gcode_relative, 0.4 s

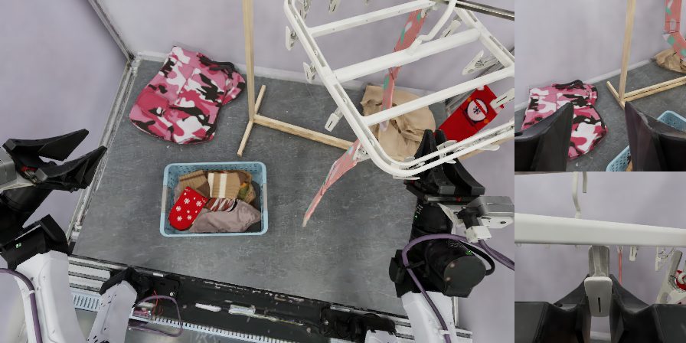R 380 -264 430, 83 13 55, 14 -99 2, 14. L 293 348 372, 85 -49 18, -50 -86 0, 48. Camera 149 0 858, 28 5 -96, 17 -99 0

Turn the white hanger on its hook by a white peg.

T1 G91 G1 X15.2 Y-29.1 Z-4.1 A0.1 B0.4 C9.5 S11.9
T2 G91 G1 X0.9 Y-3.9 Z0.5 A0.0 B0.0 C0.0 S47.8
